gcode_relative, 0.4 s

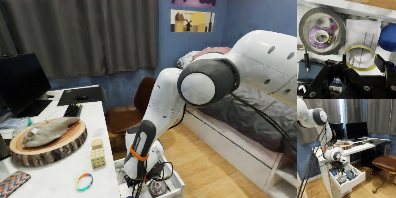R 508 298 -189, -3 -1 -100, -10 100 0, 66. Camera 11 466 524, 83 -39 -39, -43 -90 -2

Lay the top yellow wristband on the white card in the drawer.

G91 G1 X-0.6 Y-0.4 Z-2.7 A0.0 B0.0 C0.0 S25.9
